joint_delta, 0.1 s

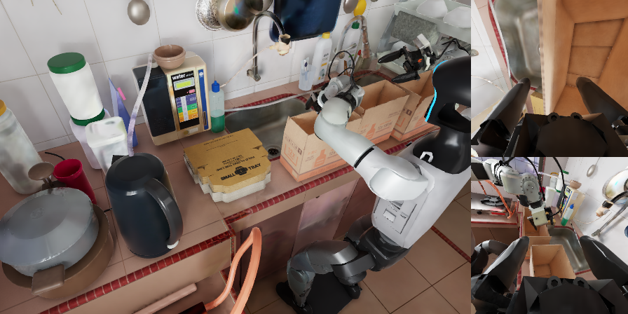R joints -17 -104 13 18 87 -7 78, 275 -227 316, 48 84 -25, 87 -42 26, 76. L joints -101 19 -76 15 -4 63 -67, 358 -28 171, 43 -7 -90, -88 16 -44, 75. Camera -125 648 747, 58 -43 -69, -59 -81 0

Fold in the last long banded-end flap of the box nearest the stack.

R500500500500500500500501 L490529525401546580583501
